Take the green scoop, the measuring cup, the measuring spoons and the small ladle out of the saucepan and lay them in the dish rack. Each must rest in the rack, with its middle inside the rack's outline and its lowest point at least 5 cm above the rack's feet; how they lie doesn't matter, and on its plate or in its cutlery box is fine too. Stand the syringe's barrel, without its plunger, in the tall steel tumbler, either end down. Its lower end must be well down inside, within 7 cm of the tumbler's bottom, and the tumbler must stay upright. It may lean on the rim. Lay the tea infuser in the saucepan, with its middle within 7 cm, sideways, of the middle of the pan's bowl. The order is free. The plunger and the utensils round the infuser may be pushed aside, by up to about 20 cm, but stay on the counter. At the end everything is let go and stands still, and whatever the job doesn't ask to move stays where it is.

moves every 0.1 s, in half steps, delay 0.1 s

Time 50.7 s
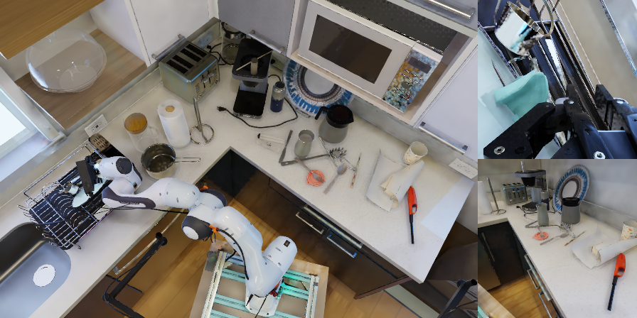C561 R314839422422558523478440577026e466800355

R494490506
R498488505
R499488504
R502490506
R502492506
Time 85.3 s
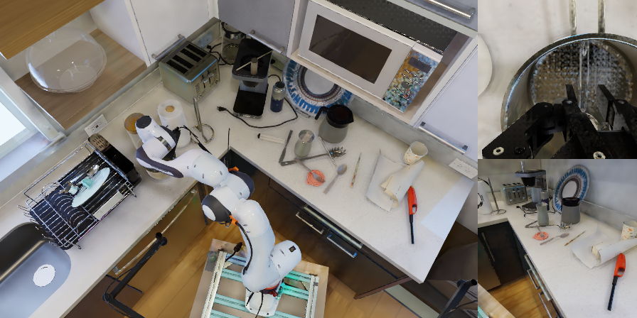C561 R403858448503600505481505402028e490776364

R506500494
R502498493
R499498496
R495500498
R496502499
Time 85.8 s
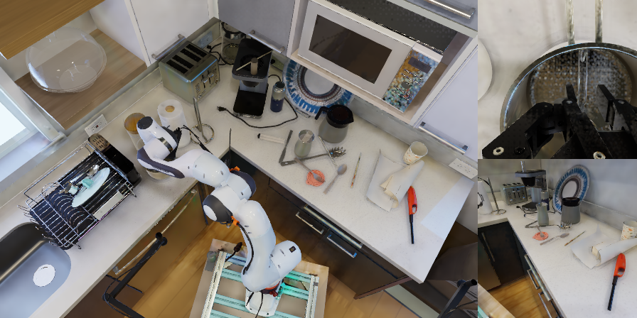C561 R405857447503600505481505402028e491775364

R496502499
R496502501
R496502501
R496502501
R496502501
R496502499
R496502501
R496502501
R496502501
R496502501
R497502503
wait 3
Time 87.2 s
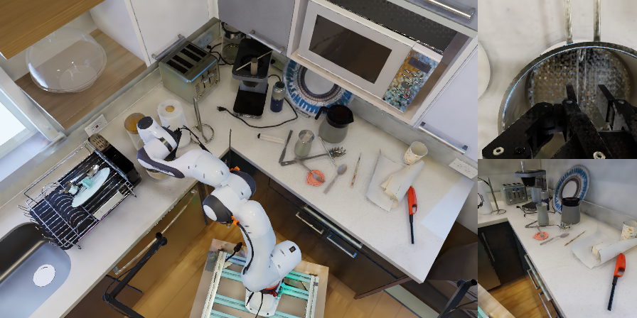C561 R404858447503600504481505402028e491775364

hold
hold
hold
hold
hold
hold
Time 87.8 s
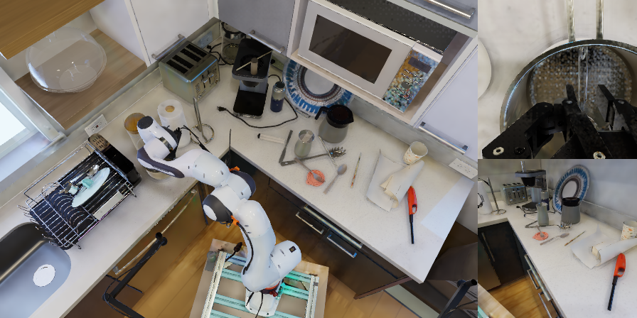C561 R404858447502600504481505402028e491775364

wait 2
R501464496
R500428494
R505390485
R515364478
R534358458
